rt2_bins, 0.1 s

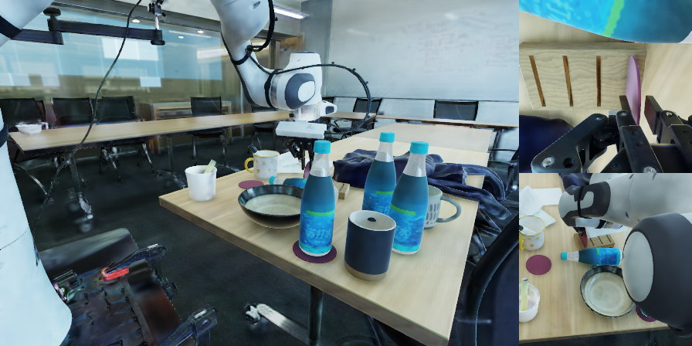R 743 182 83, 23 11 -97, -42 91 0, 22. Camera 91 -380 325, 60 74 -30, 78 -62 0

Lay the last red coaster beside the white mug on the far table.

0 128 128 128 128 128 128 255
